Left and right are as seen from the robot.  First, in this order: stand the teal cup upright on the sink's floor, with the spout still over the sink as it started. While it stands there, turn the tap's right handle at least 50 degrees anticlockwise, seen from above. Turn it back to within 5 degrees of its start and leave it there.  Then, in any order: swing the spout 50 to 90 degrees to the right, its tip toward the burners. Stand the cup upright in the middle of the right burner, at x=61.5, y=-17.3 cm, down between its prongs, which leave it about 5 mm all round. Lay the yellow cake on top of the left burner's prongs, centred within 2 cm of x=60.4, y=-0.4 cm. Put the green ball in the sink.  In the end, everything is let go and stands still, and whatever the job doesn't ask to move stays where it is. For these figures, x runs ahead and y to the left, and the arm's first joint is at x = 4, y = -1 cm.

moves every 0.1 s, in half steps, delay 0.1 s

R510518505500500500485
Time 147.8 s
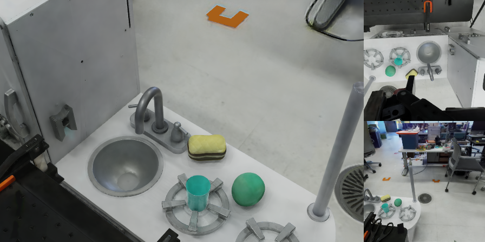C548 R452566375498600509422493562087e402479263

R519536512500500500485
R541576519499500498488
R559610522
R579646521498500497500
R594670522
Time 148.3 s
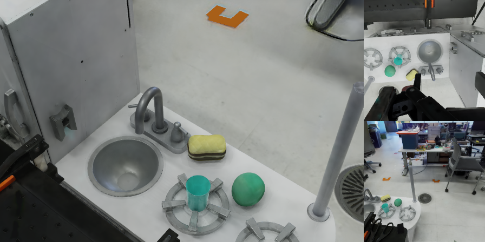C548 R456576378499600510423493563072e406477269

R598684521495498496500
R599688523495498496500
R599690526495498496500
R597690527
R599688530
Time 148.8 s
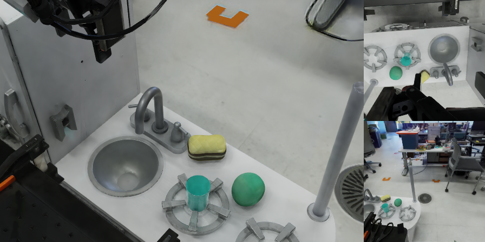C548 R473613380502600508424496564072e426477296

R602688535496498498500
R604690538
R604692538
R603696540498500497500
R604696538
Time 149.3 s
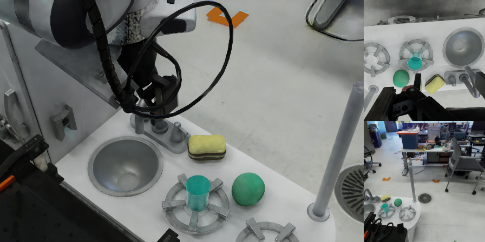C548 R488643383503600506424498565072e447490319

R599688537
R592678537500498496500
R582662533
R576650530
R565628528
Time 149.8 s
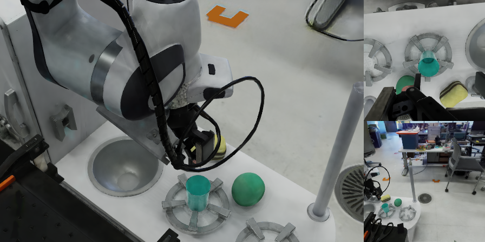C548 R502675386504600504425500566072e463515337

R557612523
R543582516
R532556510
R523530507
R519512507
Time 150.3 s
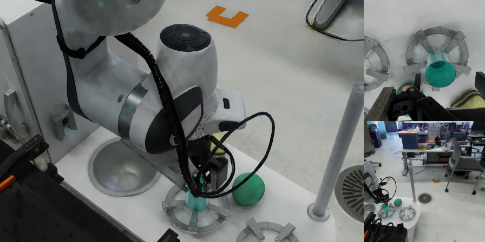C548 R508693388504600504425500566072e470532341

R516502507
R513500506
R512500504
R511500503
R510502501
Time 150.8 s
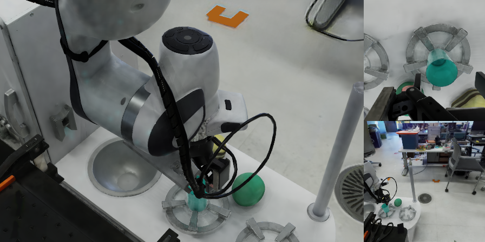C548 R509693389504600505424500566072e470533342

R507502500
hold
hold
R497500502
R497500502
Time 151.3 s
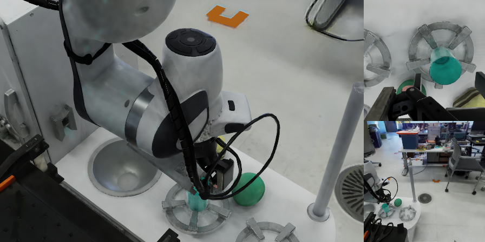C548 R510694389505600505424501564072e471534341

R497500502
R497500502
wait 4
R500516500
R500532500
R502548499
R503560501
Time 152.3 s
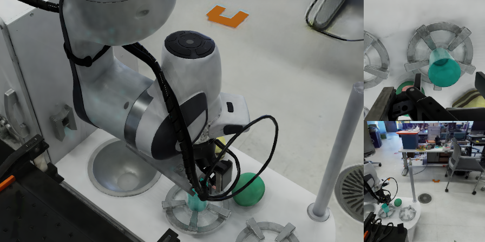C548 R510695389505600505423500564072e471535342

R504556500
R506546501
R506528501
R508512502
R508502502
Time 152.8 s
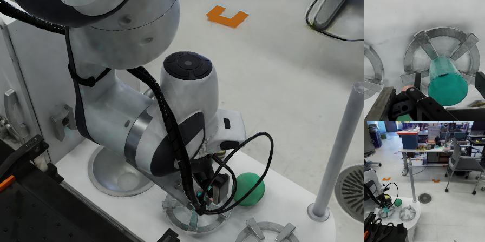C548 R509704388504600505423500564072e472543343

R508498502
R507498500499500498460
R505500497497500499460
R503500498497500499460
R502500496497500499460
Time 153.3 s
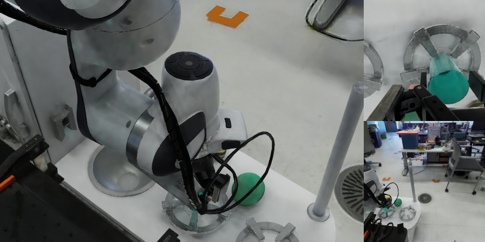C548 R510704389505600506423500564049e472543343

R501500497497500499460
R500500496497500499460
R499500498498500501460
hold
hold
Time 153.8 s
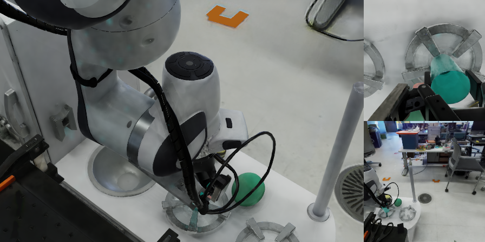C548 R510704389505600505423501564048e472543343

hold
R494480494
R492458491
R473436503
R455416514
R417428540
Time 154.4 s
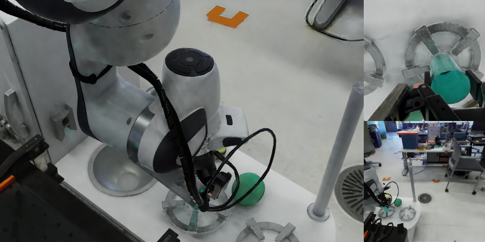C548 R510701390505600505423501564048e471541344

R387448564
R362470574
R354486575498502501490
R358496570
R370504567
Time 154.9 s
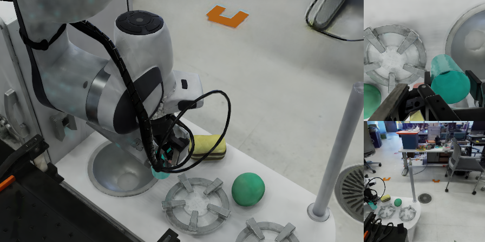C548 R488696404504600506422500562048e458536351

R402528554
R430554546
R468584532
R495604522
R511612514
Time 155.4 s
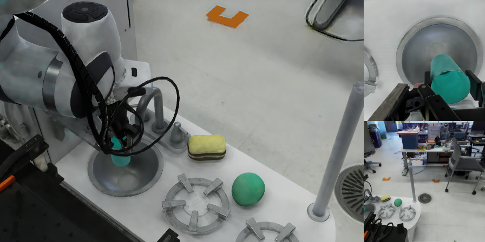C548 R469702414504600504421501562048e445542358

R517610513
R513590513
R510572515
R506550513504504500490
R505534508504504500490
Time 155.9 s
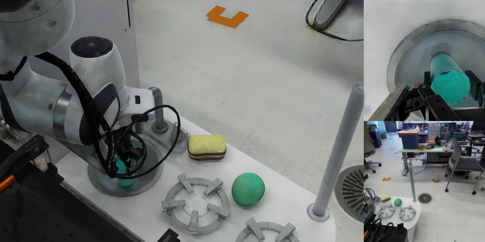C548 R470719414505600503421502562048e445558360

R504518507504504500490
R504508507503506501490
R505502508504506500490
R504502507503506501490
R503504505503506501490
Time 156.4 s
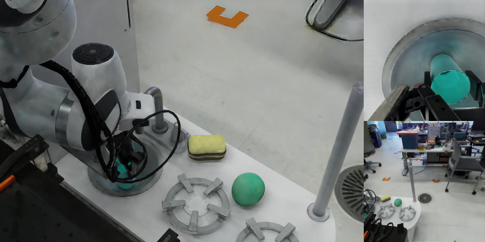C548 R470722414505600504421502561048e445561360

R502504503
hold
hold
hold
hold
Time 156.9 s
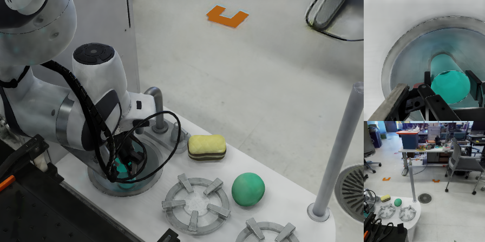C548 R471722415505600504423501563048e445562360

hold
hold
R500502500503500501521
R500500500503498501521
R497480495501498502521
R492458491499498503514
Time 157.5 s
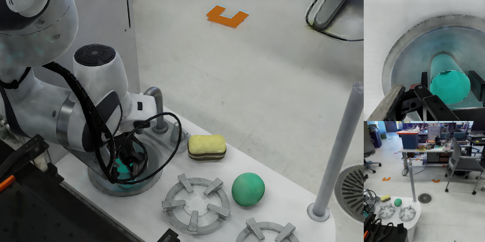C548 R471723414505600505423501564065e446561359

R494426490499494503505
R496396486498490504500
R517378475501472506474
R536368463505456508474
R557374452509440511476
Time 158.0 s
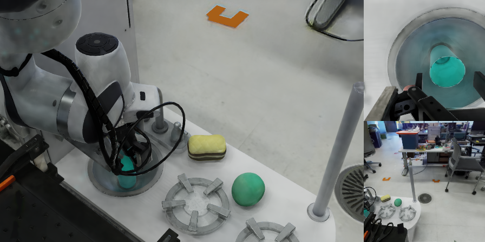C548 R473714416504600507420499560063e450555358

R573384443512428511486
R572400450513422509500
R564414460512418504500
R549432481509416499500
R534448498505416492500
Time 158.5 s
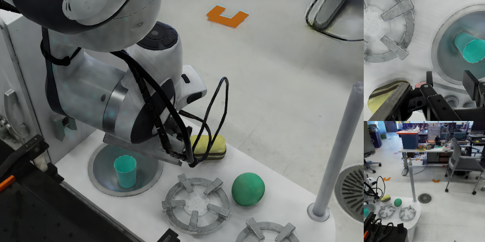C548 R490698411495598517403491522044e472543343

R524464520501416487500
R523476537499416484500
R524488549499416479500
R528500556500416477500
R529516557500420477500
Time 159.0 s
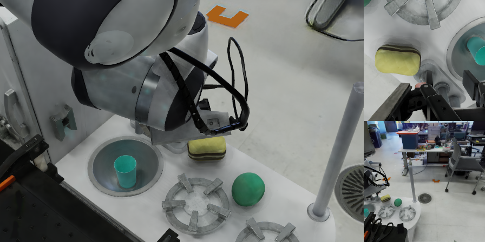C548 R498693416495598520404500473044e479543336

R528526560500422477500
R520540558499434479500
R512548556498444482500
R500558549497460488500
R490562544495474492500
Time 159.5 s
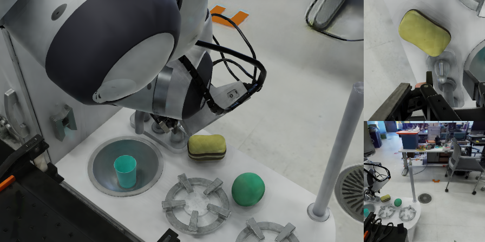C548 R502697427498598521422512439044e479553338

R487554532496482493500
R485542521494488494500
R489524512494490494500
R494510506494490494500
R499502503494490494500
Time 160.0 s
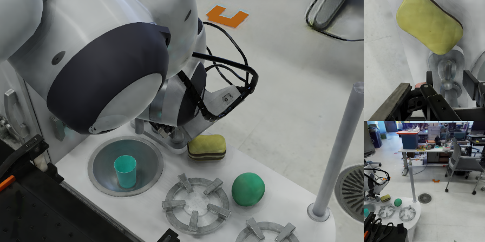C548 R500706431498598522426513435044e476563340

R500498500494490494500
R497498499492490495500
R494498499492490495500
R494498499493492497500
R494498499496494498500
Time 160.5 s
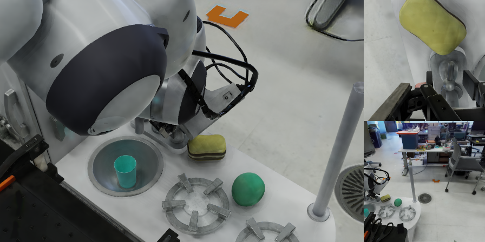C548 R501706432499598520427513433044e476564340

R498498497
R502496496
R504496495
R504496495
R502496496
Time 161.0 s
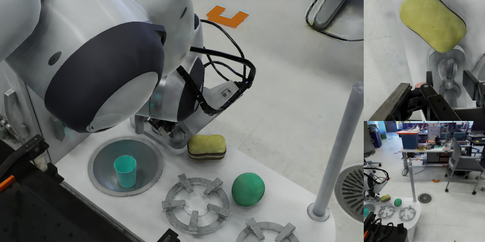C548 R500706432499598519429513431044e475564341

R501496497
R499496498
R499496498
R496498498
R496498498
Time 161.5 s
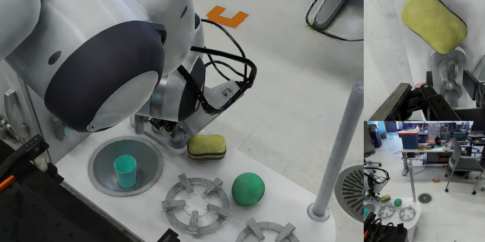C548 R501706432500598519429513431044e475563341

R496500498
R496500498
R496498498
R496498498
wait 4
R502500499500502500460
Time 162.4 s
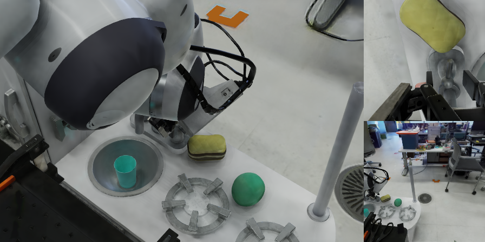C548 R500705431499598519429513431044e475563341

R502500499500502500460
R500500500500502500460
R500500500500502500470
R499500503500488500480
R502500503502476499480
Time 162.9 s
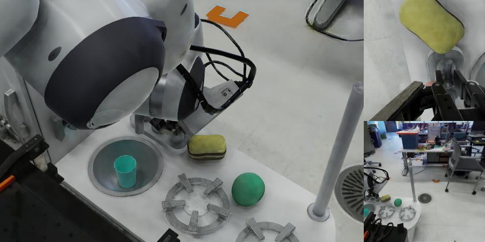C548 R500705431500598519429513430020e475563341

R500500504500456500480
R500500504501442502490
R500500504501430502490
R500502504502424503490
R500502504502420503490
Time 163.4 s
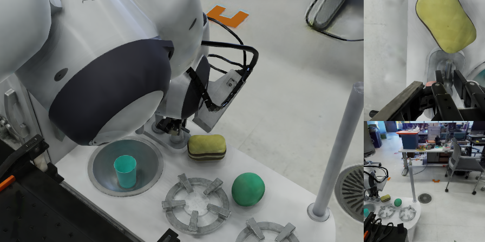C548 R500705431496598518452513413020e477565338

R500500504500418504490
R499502506499422503490
R498502504499424503490
R498502504500434504490
R498502504500444504490e490522504
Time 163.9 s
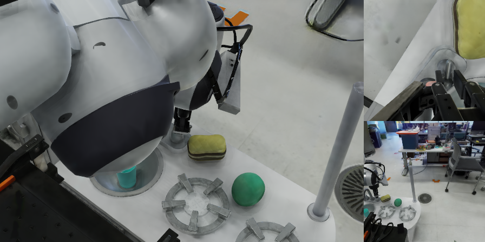C548 R500705432488599512503513401020e479570336

R499502503501462506490e493516504
R498502501501478506490
R498502501500490504490
R498502501500496504490
R498502501499498506490
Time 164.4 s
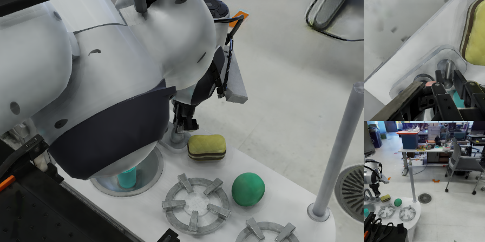C548 R500705432486598511518513403020e478571336

R498502501499498506490
R498502501500510504490
R498502501500524504490
R500502500500544504490
R500502500500558504490
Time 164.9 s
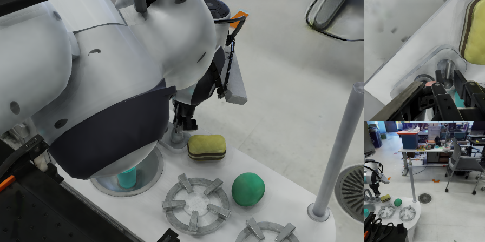C548 R500705432486598511513512402020e478571336

R500502500502570503490
R500502500503576501490
R500502500504580500490e483462525
R500502500504582500490e475462532
R500502500503578498490
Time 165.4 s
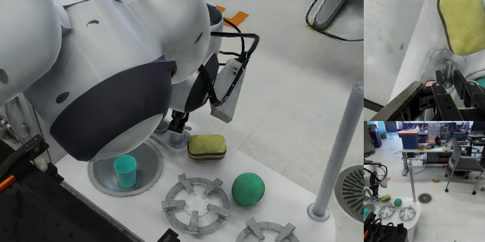C548 R500705432490598515470512405019e478567338

R500502500503576498490
R498502501503566498490
R498502501503556498490
R499502503503536498490
R499500503503520498490
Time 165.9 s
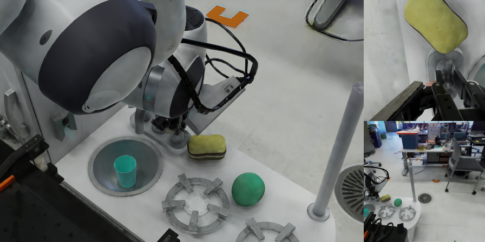C548 R500705431498598517433512427019e473561343

R499502503503510498525
R499502503504506500525
R500502504504502500524
R499500506504502500515
R499500506504502500506
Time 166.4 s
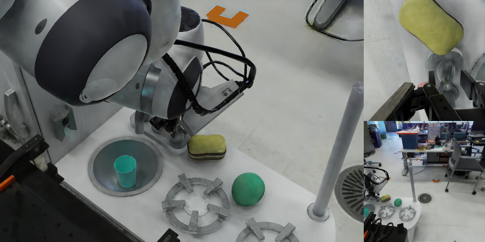C548 R500706431499598518429512431041e472561344

R498500504
hold
hold
hold
hold
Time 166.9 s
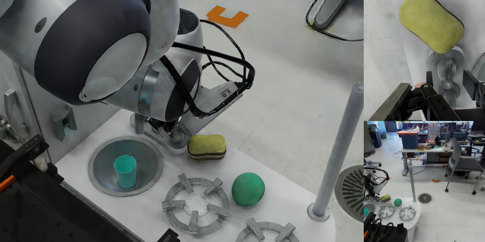C548 R500706431500598519428513432044e472560345

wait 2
R503484489
R507466477
R505446459497508502528
R504432443495518503528
R491436430490538506525
R476444421485554507515
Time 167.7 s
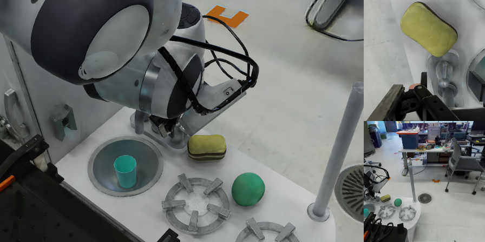C548 R502700427501598518425513436061e472553344

R460460421484564508506
R452470426484568508500
R444480436484570508500
R443486443485572507500
R437496457488574507500
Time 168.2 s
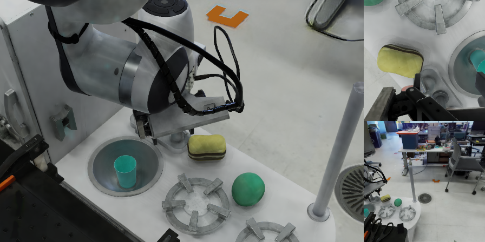C548 R497694414502600508404504472072e466540347

R430504468490574506500
R414522490496572505500
R399538509502572503500
R393558525506564501500
R394576534507558500500
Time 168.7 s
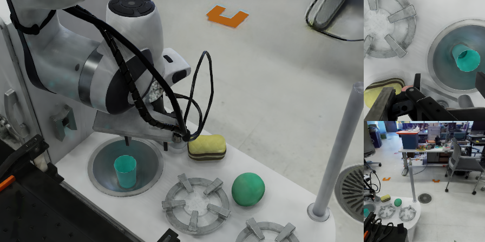C548 R483695410501600504402500520072e455537353

R423590532507542500500
R453598527504528500500
R481588519503514501500
R499574513503506501500
R504554514
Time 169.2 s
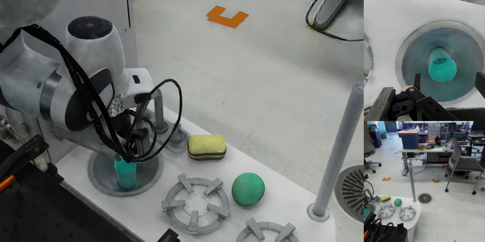C548 R470706412503600506409501542072e445545359

R501538516
R496528519
R491522520
R489522516
R489522512
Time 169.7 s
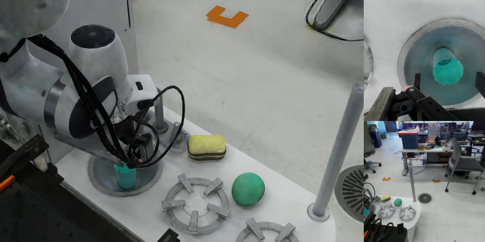C548 R472710413504600506410501543072e446549359

R491518508
R494512506
R499504503
hold
R499494498
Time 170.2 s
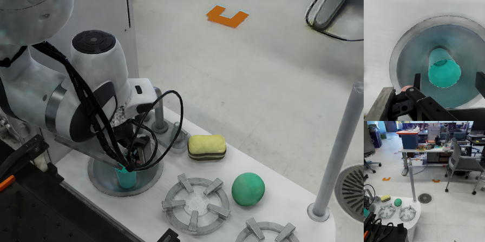C548 R471713414503600508410499544072e446552359

R498494497
R497496495
R497496495
R499496494
R499496494
R500496496
R500494496
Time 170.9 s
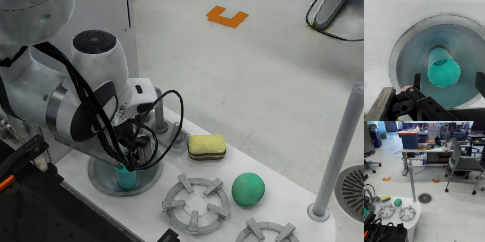C548 R471713414503600507410499543072e447552359

R501494497
R501494497
R501494497
R501496497
R500496496
R500498496
hold
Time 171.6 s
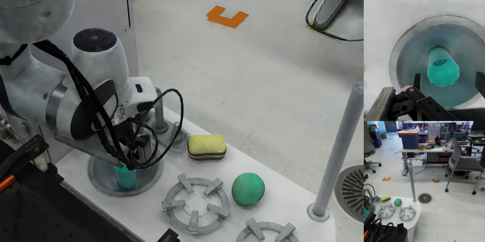C548 R471712414503600507410499543072e447552359

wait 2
R504516502
R505532504
R505550504
R506568506
R506568510
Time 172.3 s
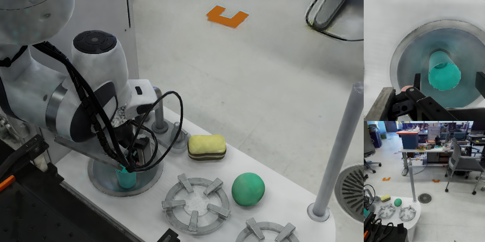C548 R470714413502600506410499543072e447552359

R507564512
R508548516
R508534516
R509526518
R508520516
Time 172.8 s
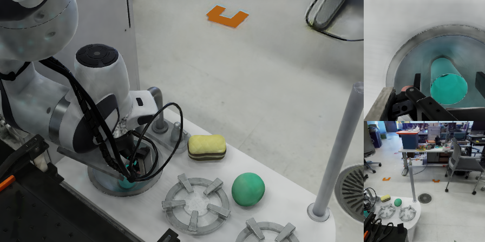C548 R470720412502600506410499543072e447559359

R507520515502500499460
R505520511502500499460
R505520508502500499460
R503516505502500499460
R503510505502500499460
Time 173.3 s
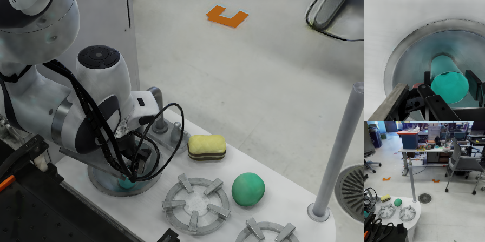C548 R471721414502600506410499543048e447560359

R502510503500500500460
R500510500500500500460
R499510498
R499510498
R499510498
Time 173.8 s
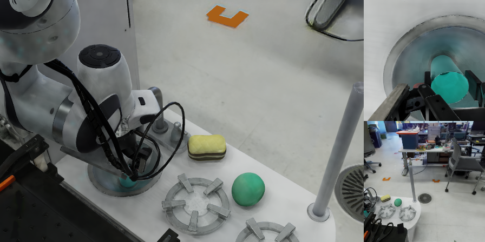C548 R471721414503600507410499543048e447560359

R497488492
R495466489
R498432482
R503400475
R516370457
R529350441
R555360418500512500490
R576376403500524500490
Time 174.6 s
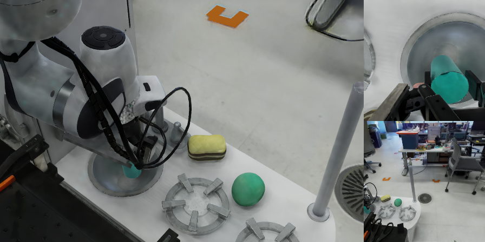C548 R476708412503600507410500543048e450549358

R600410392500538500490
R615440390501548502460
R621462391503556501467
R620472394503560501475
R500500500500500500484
